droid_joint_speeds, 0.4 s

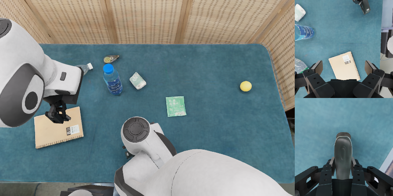R joints 15 1 34 -161 4 161 62, 243 35 76, -3 1 -100, -88 -47 2, 29. L joints 0 -40 0 -153 -1 113 46, 333 250 316, -1 -2 -100, -100 0 1, 85. Camera 147 -10 879, 37 4 -93, 8 -100 0

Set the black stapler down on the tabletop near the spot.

[-0.01, 0.00, 0.01, -0.01, 0.00, 0.01, 0.02, 1.00, 0.00, 0.00, 0.00, 0.00, 0.00, 0.00, 0.00, 0.00]
